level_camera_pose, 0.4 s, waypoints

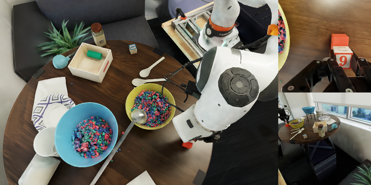R 170 627 151, 0 100 -1, 92 -1 -39, 29. Camera 676, -1 89 45, 100 1 0
R542657288500600499592499461029

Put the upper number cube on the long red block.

R543656288501600500592499461050
